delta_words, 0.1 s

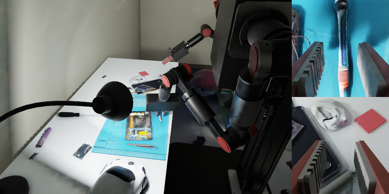R 117 483 1180, -76 64 11, 15 1 99, 23. L 65 581 778, -3 87 50, 100 1 6, 26. Camera 608, 0 53 85, 100 0 0

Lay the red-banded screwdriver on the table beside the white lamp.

R right 0 tipaway 0 close 1 L down 2 tipaway 0 close 2
